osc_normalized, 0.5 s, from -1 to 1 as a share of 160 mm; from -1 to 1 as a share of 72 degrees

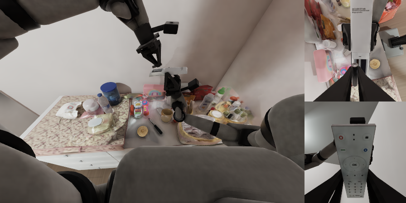R 419 -8 417, 5 43 90, 97 -25 7, 37. L 438 36 446, -2 -46 -89, -97 24 -10, 10. Base. Camera 65 60 604, 70 0 -72, 0 -100 1

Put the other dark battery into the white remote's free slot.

[0.000, 0.000, 0.000, 0.000, 0.000, 0.000, 1.00, 0.005, 0.006, -0.036, -0.007, 0.005, -0.005, 0.88, 0.000, 0.000, 0.000]
